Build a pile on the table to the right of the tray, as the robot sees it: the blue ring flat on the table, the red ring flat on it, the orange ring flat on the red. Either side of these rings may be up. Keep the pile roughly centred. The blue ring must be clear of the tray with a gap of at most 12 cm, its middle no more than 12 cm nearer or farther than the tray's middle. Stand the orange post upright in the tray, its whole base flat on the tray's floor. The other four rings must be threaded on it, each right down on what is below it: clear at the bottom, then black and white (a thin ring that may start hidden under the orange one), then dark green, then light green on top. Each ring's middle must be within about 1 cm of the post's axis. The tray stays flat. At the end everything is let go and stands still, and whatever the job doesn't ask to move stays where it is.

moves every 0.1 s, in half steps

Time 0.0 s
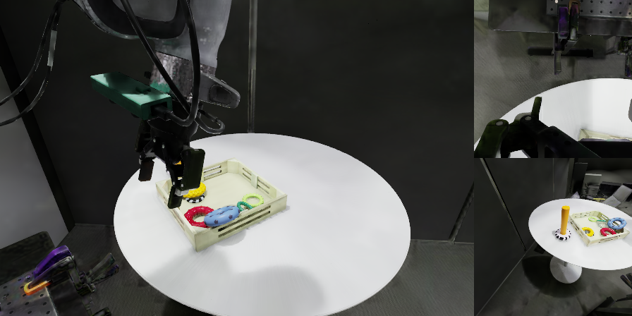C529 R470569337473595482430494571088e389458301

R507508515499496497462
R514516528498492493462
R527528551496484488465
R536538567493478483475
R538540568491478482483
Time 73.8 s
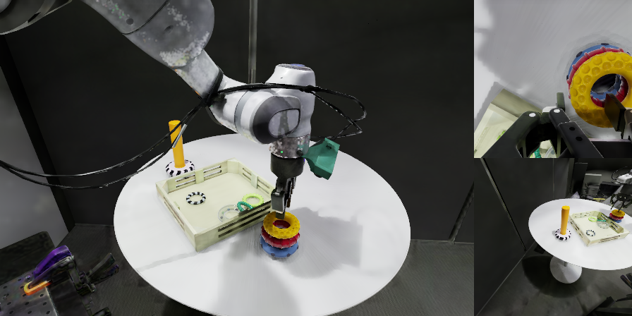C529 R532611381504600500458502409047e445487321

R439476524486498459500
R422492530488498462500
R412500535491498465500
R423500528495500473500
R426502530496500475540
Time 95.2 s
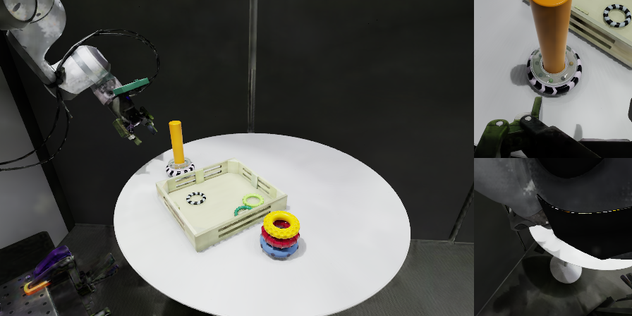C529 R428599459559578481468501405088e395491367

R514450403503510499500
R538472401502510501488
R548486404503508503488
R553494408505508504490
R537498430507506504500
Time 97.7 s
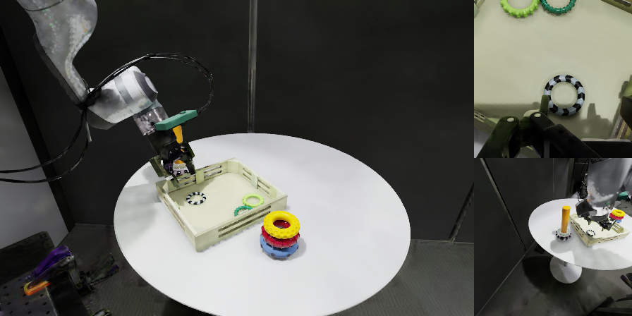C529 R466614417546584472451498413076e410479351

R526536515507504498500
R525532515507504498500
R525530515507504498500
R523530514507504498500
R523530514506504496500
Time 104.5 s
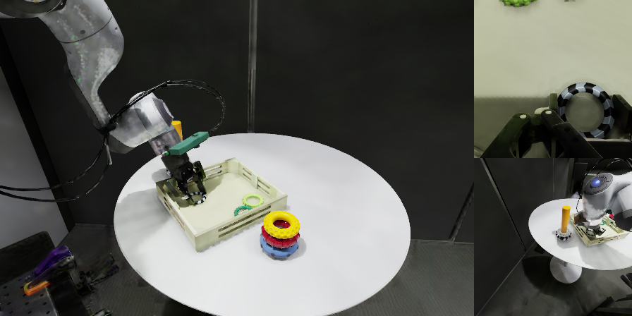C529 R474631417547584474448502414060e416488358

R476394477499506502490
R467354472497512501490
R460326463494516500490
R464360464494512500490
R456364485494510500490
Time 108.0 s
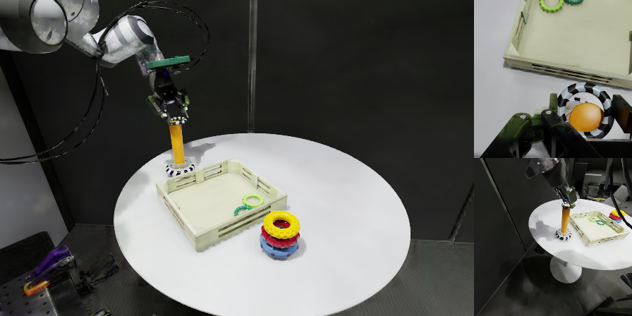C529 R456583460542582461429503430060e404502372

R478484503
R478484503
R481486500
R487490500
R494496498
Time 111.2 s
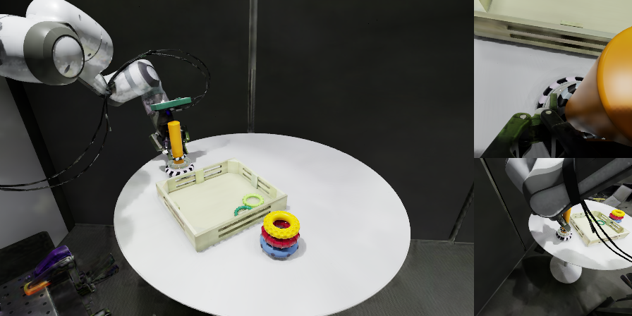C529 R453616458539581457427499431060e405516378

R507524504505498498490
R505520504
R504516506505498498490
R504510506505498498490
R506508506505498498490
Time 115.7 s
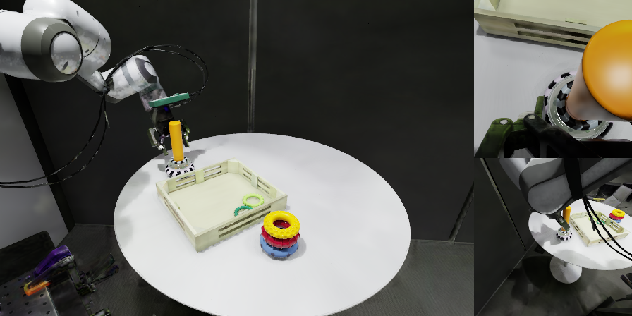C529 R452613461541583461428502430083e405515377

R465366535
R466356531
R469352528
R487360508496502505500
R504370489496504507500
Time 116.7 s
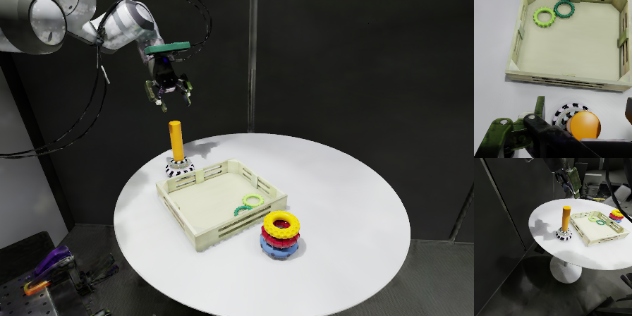C529 R456573458540581457424504436083e404502372

R545512437498504506500
R544514435500506506500
R549518430500508506500
R535514448501506504500
R536520449502508505500
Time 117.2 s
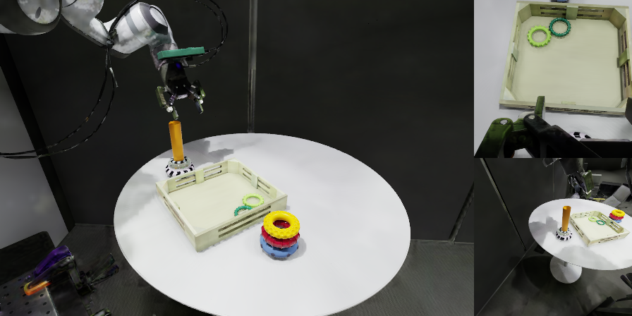C529 R468575446537581454420502439083e409494366

R536528449502508505500
R545534443503510503500
R535528455503510503500
R536534455503510503500
R538540456503512503500
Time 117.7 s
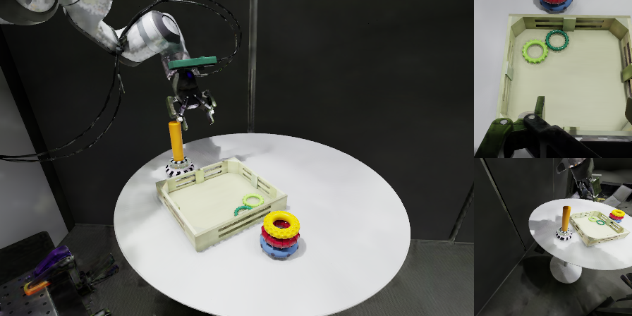C529 R477581436534580451417501444083e412491362

R544548452503512503500
R534540463503510503500
R534544463503512503500
R536548464506512502500
R541556461504514501500
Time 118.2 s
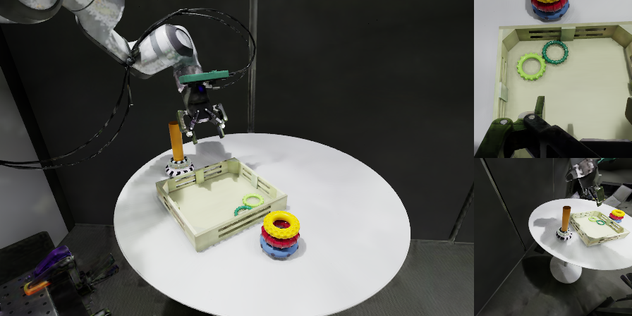C529 R485589426531580449414501449083e416491360

R533548471503510503500
R538552471503512503500
R541558472504512501500
R549566468504514501500
R539558478504510501500
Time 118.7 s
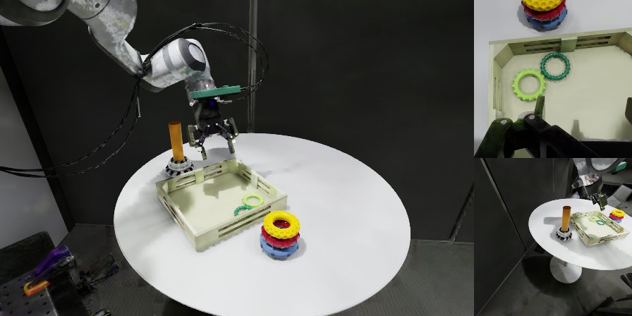C529 R492596418528580447411501455083e419492359

R542560476504512501500
R544562475502512501500
R551568469502514501500
R540554482502510501500
R540556482502510501500
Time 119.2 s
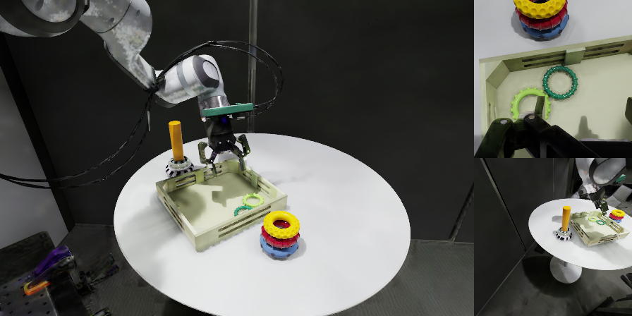C529 R500606409524579444408501461083e424496359

R537552485502510501500
R536550487502510501500
R532544494504508501500
R530542500504506499500
R527538503504506499500
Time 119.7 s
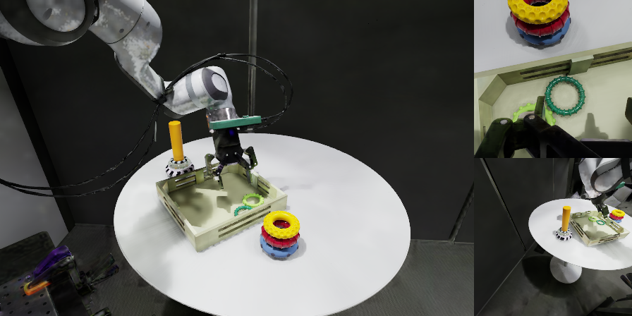C529 R504612404522579443406501465083e427499359

R523534506
R521532507
R521530507
R518524508
R518526508
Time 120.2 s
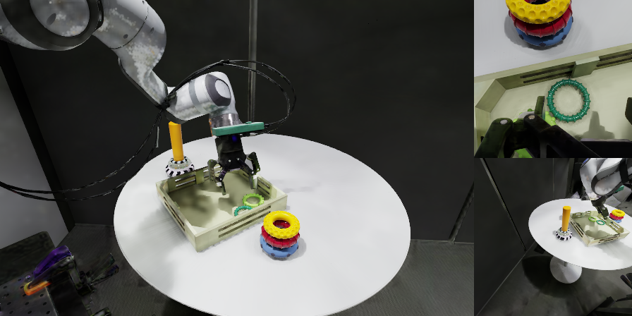C529 R506616402521579443406501466083e428500359

R516526508
R516528508
R514524509
R513520511
R513516513
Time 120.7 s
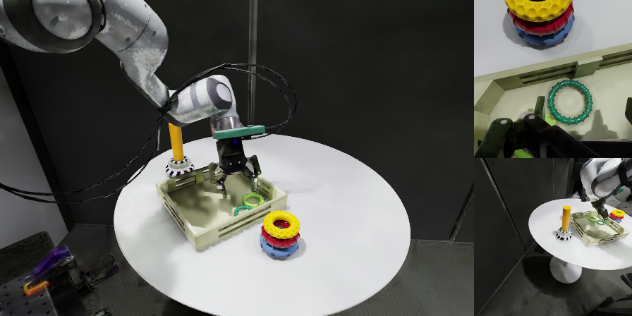C529 R506618401521579443406501466083e429501359

R513514513
R513514513
R513514513
R511512512
R509508511
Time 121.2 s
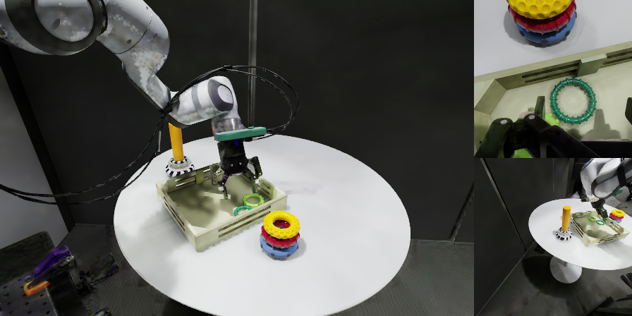C529 R507619401521580444406501467083e429502360

R505504510
R504500508
R501498504
hold
R499496497
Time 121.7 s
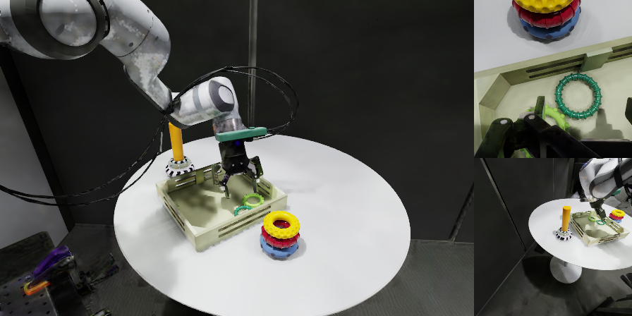C529 R508620403521580444406502467083e429504361

R498496495
R498496495
R498496495
R498498495
R497498497
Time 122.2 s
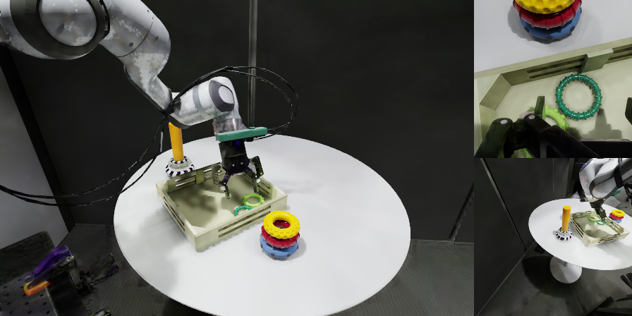C529 R508620403521580444406502467083e429504361

R497498497
R497498497
R497498497
R497498497
R497498497
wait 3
R501508492
R503520486
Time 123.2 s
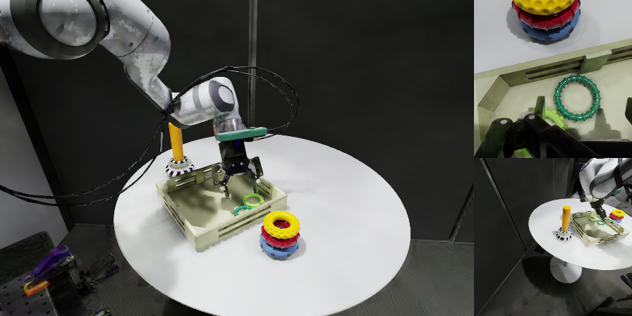C529 R508620402521580443406501467083e429504361

R505532479
R508542475
R513542479
R515542486
R515538493
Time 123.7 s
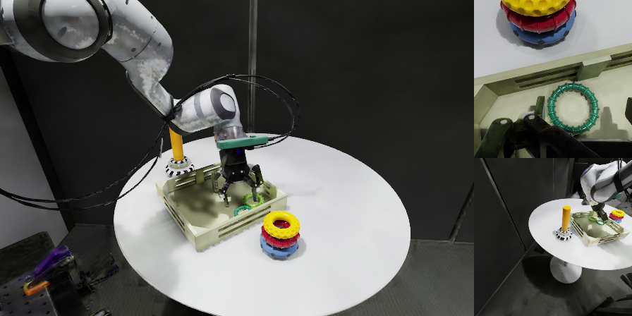C529 R508624398519579442405499468083e430505360

R514536496
R513534498504498495500
R513528500504498495500
R515528501506500496500
R517528500506500496500
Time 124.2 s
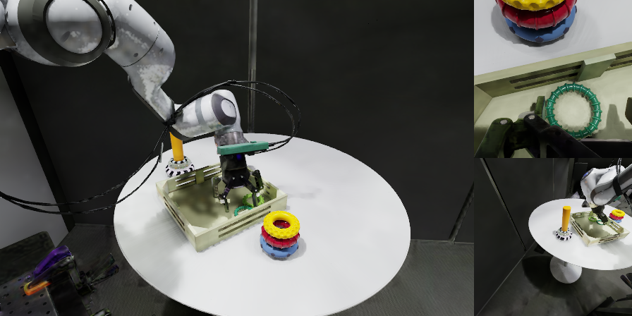C529 R508627397519579441405498468083e431506361

R516526501506500496500
R515524501506500496500
R513520505506498496500
R513518506506498494500
R513516506506498494500
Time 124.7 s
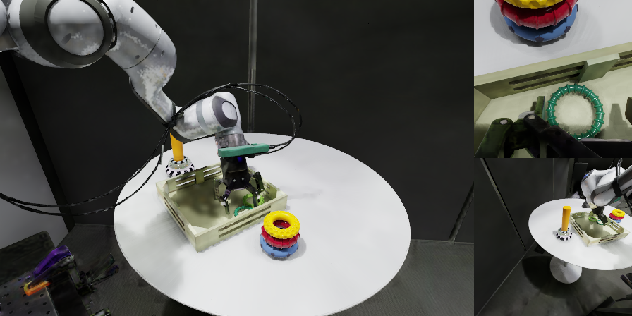C529 R508629397519579442405498467083e432507361

R513516506504498495500
R510512501
R508508501
R508504501
R504500499
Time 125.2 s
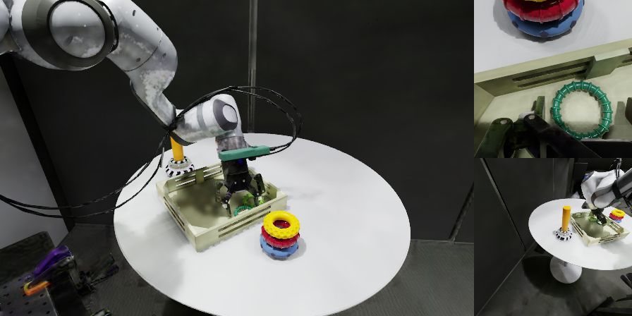C529 R509631397520580443406501467083e432508361

hold
hold
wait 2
R499500502
hold
R499500502500500500460
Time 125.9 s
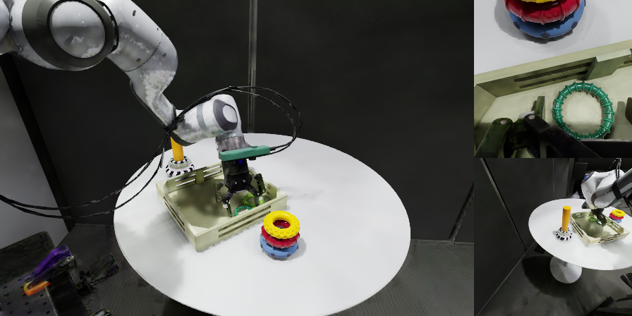C529 R510631397521580443406501467083e432508361

R499500502500500500460
R497500501500500500460
R499500502500500500460
R497500501500500500460
R497500501500500500460
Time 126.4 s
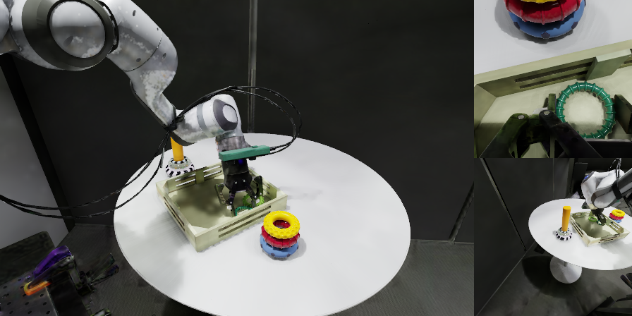C529 R510631397521580443406501467062e432508361

R497500501500500500460
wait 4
R494486506
R488470511
R469440528
R455414539500498500490
R433388553499496502490
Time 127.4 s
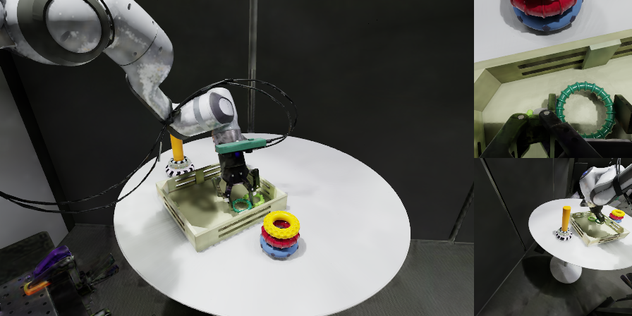C529 R507625403523580445406502465062e430505361

R416376560
R405372562497496503490
R399376561497496503490
R399384561498494506490
R401388561498494506490
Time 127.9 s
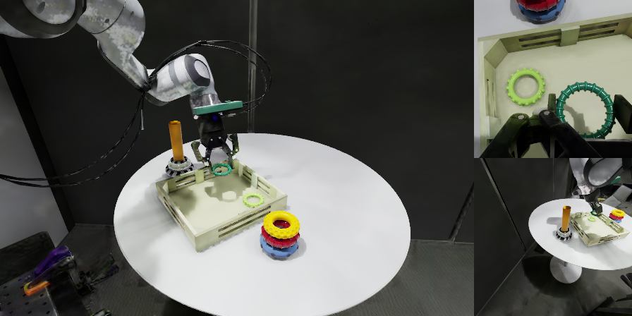C529 R492604418527580447409504459062e420496361

R403394566498490506490
R406398571498488506490
R405404580498482506490
R406408584497478508490
R418422578496476507490
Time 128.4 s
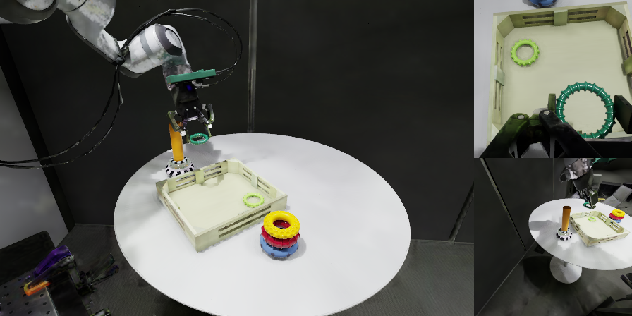C529 R476588433532581451413505451062e412491362

R430434569496474507490
R443444561494474506490
R466458539492480504490
R467462541492480504490
R463464547490478503490
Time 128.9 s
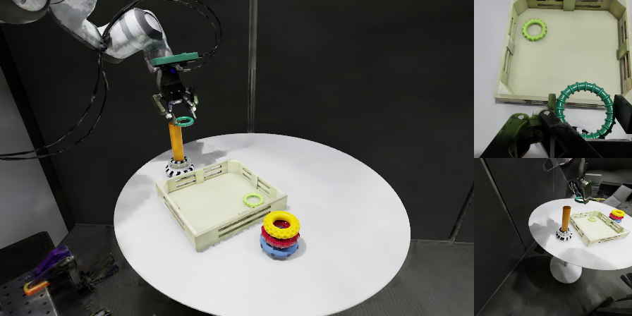C529 R464579446538582457421505439062e406491364

R455462558490474503490
R465472547491480501490
R464480549491480501490
R467486546491480501490
R470490545490480503490
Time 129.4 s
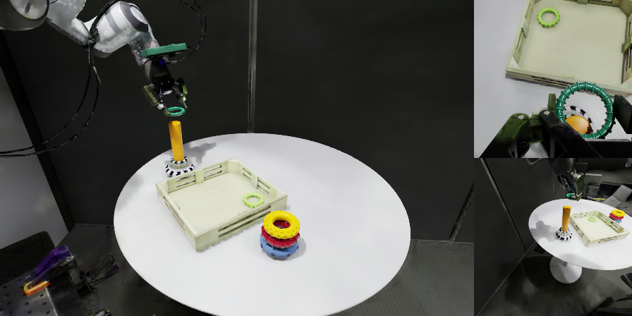C529 R455574456545581462430505429062e402494367

R478492533490484503490
R490506518490490503490
R500516506491494501490
R504524501491496501490
R504524499493496502490
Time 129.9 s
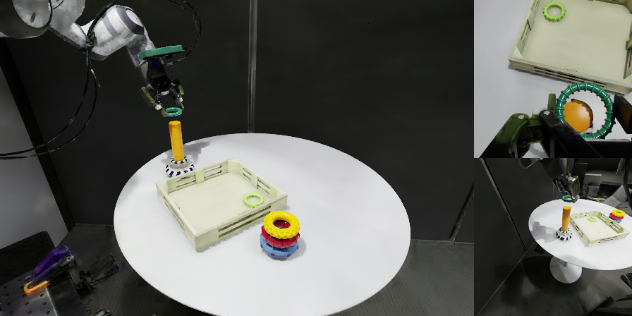C529 R453576459547580462433504426062e401496370

R504520501495496502490
R503514503495496502490
R502514505
R502516505
R502518507
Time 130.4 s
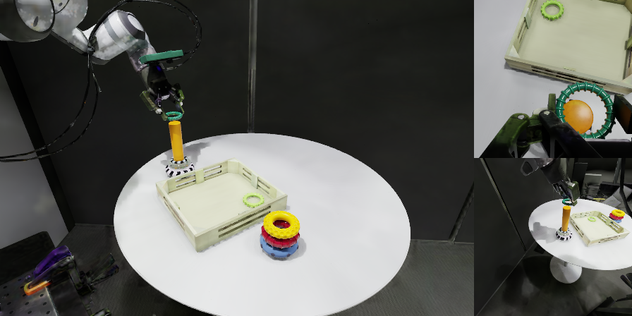C529 R452579458546580461433502425062e401498370

R504514508
R504510508
R503504510
R503502510
R503502510
R503502510
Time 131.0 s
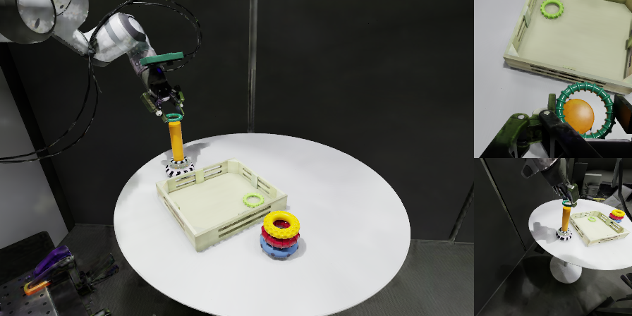C529 R453580459546579461434502425062e401498371

R504502508
R502502507
R502500505
hold
hold
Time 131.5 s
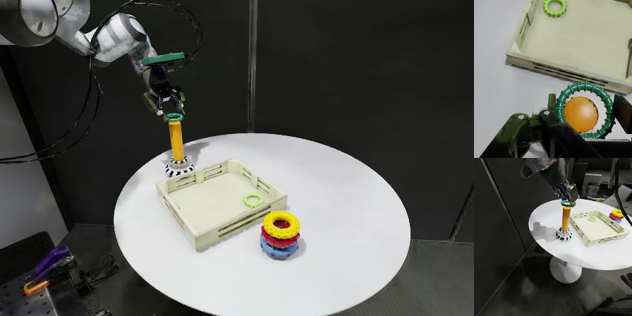C529 R453581460546580461435501424062e401500371

hold
R499498496
R499498496
R499500496
R499500496
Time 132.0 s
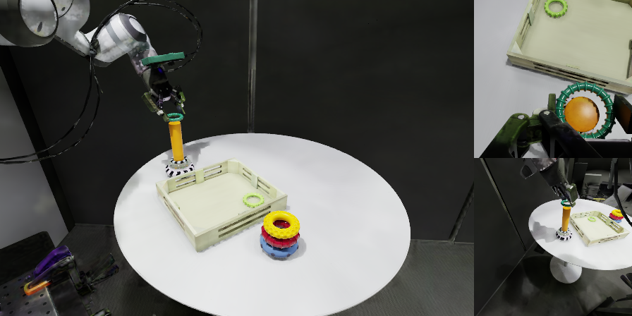C529 R453581460547580461435501424062e401500372

R499500496
R499500496
R498500495
R497500497
R497500497
R497500497
R497500497
R497500497
R498500495
R497514497
R497528497
R499540497
R500550500
R501560504
R502568507506502500490
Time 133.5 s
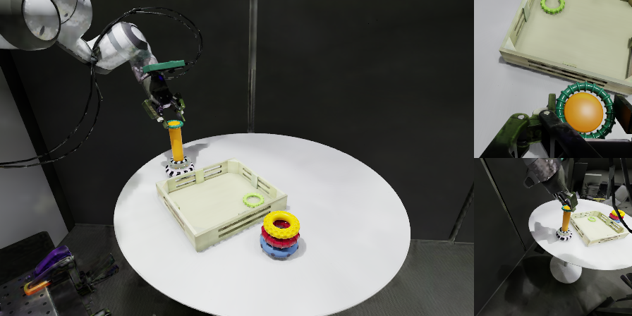C529 R453586458546579459435499424062e401501372

R504584506507502498490
R504594506507502498490
R505588504507502498490
R505584504505502498490
R506574506505502498490
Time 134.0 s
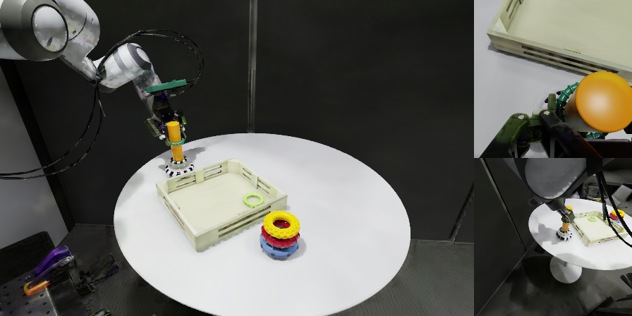C529 R453601458546579459435498424062e402506374

R506566506507502498490
R508550509507502498490
R508542509507502498490
R508536509507502498490
R505532510507502498490
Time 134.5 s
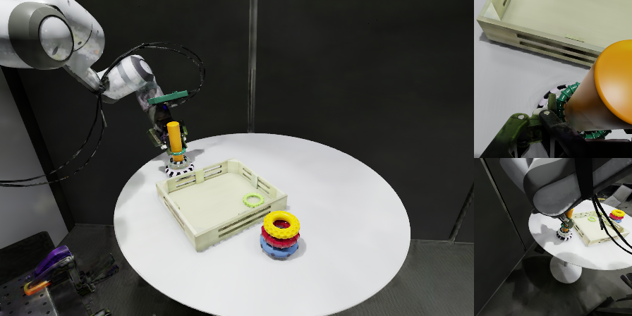C529 R453611457545579459435498424062e403510376

R505532510505502498490
R505530510505500498490
R507524511508500496490
R508522513508500496490
R509522511506502496490
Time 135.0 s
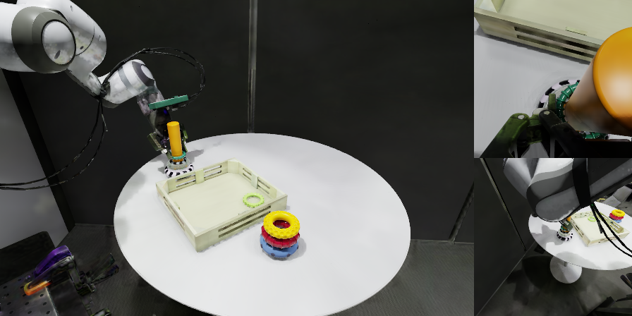C529 R453614457545579459435498424062e403512377

R508522509506502496490
R507520511506502496490
R509514511506500496490
R508510513506500496490
R508508513508500496490
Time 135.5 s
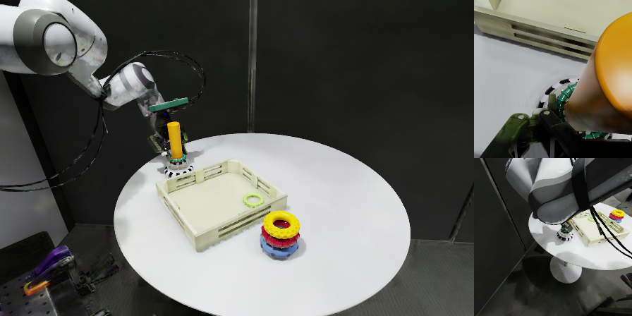C529 R453616456545579459435498424062e403512377

R508506513508500496490
R508506513506500496490
R508506509
R504506506
R502504505
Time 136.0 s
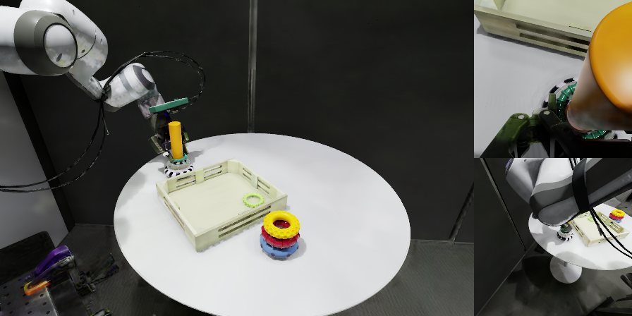C529 R453617458547579461435501424062e403513377

R501502504
hold
hold
hold
R499500502501500503523
R499500502501500503523
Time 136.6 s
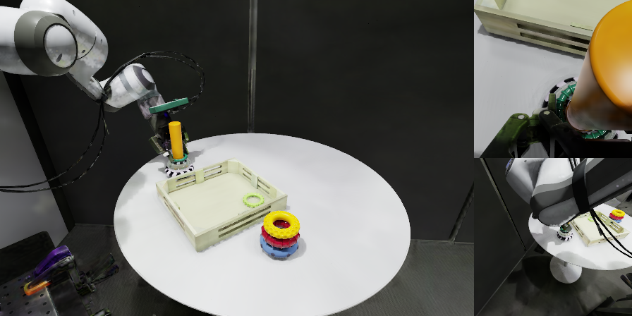C529 R454617458547579461435501424066e403513377

R499500502501500503523
R498500499499500502516
R498498499499500502507
hold
hold
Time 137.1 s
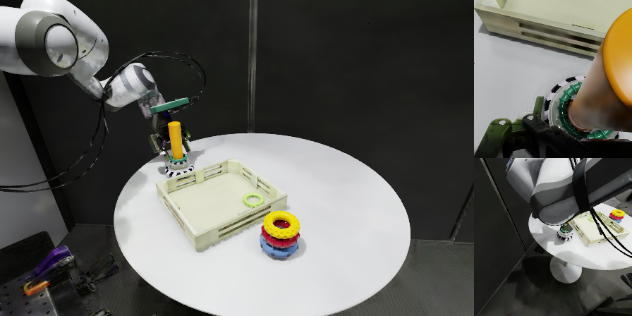C529 R454617458546580462435502424085e404513377

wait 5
R493484502
R487470508
R475438517
R465412522
R461382522
R457362521
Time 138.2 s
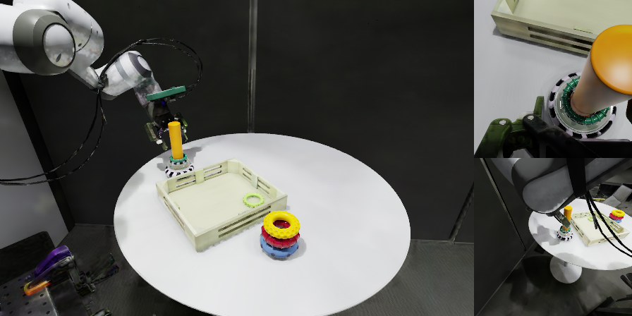C529 R451606463547580463435502424085e402511377

R459348515
R463342510
R488358492497498503500
R511374474499494504500
R535416453499492504500
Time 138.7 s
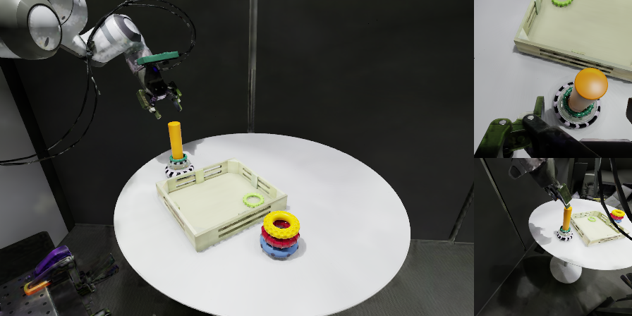C529 R448581466548580464436503423085e399505375

R552446435497490503500
R564476423497488503500
R570494418499486502500
R553500431500488500500
R552502429498486499500
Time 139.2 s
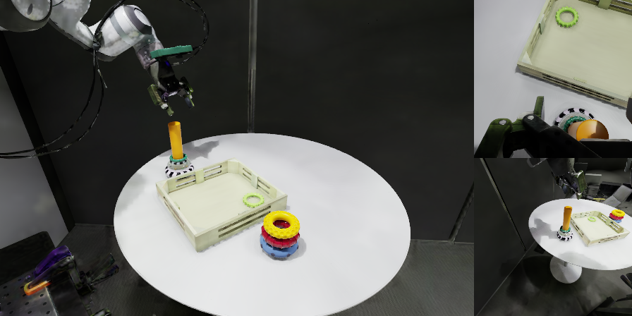C529 R461575457548581466441501420085e404493366

R552504427498484499500
R549504432501484498500
R556512428501484498500
R559518425501482498500
R559522425501482498500
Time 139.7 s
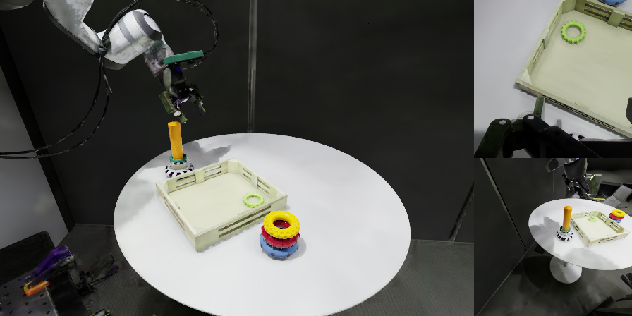C529 R473578448550581470448501415085e407486360

R559530425501480498500
R559536425502480501500
R557542426502480501500
R540530440502484501500
R537532441501484498500
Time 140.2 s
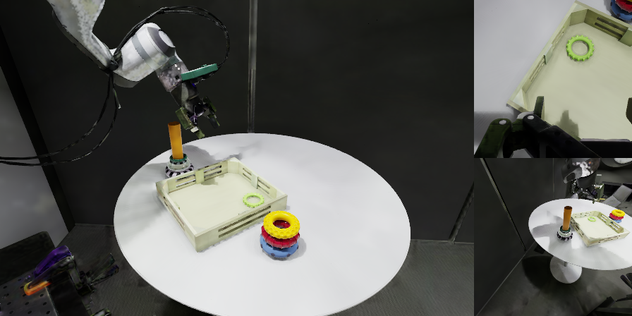C529 R485587439553581475456501410085e411482354

R537538443501482498500
R542546440501480498500
R533536448502484501500
R535538447502484501500
R539540448503482499500
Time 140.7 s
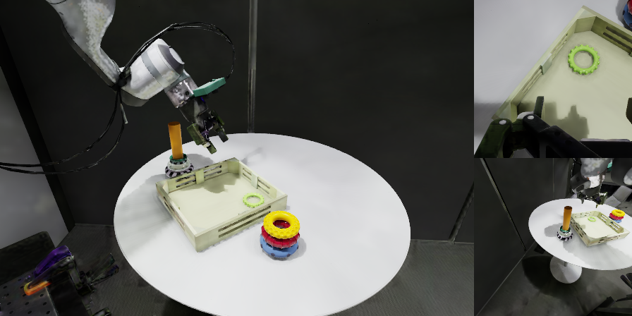C529 R493595432556580480465501406085e414482352

R545548443501480498500
R531538452500486500500
R533544452502486501500
R539550454502484501500
R546560452501480498500
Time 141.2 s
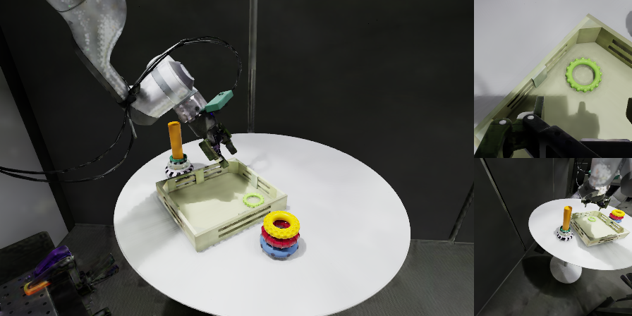C529 R500602426559580485474501404085e417482351

R547566449501482498500
R543564454502484501500
R534554461502488501500
R522538472504492499500
R515532480504496499500
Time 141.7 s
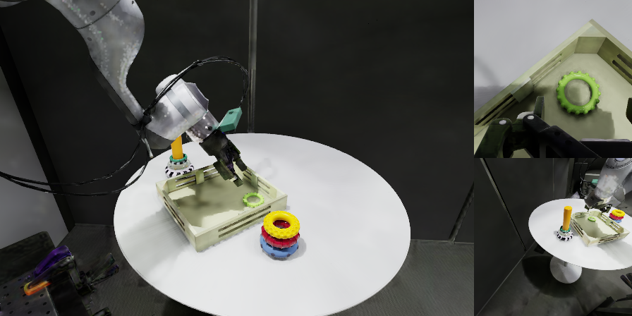C529 R509613418561579489484499401085e422486351

R512526485
R511526487504498499500
R513524487
R514522490
R511516491506500500500
